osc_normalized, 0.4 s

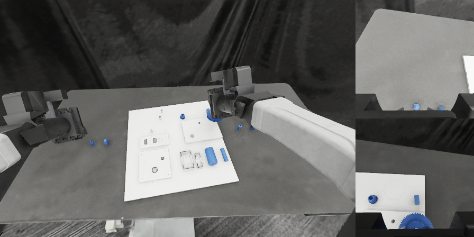R 516 -171 94, 72 10 -68, 15 -99 1, 30. L 459 328 94, 70 11 -70, 17 -99 0, 38. Camera 157 -11 544, 61 -2 -79, -6 -100 -2

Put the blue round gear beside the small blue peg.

[-0.195, -0.207, -0.006, 0.003, -0.002, -0.085, 1.00, 0.000, 0.000, 0.000, 0.000, 0.000, 0.000, -0.02]
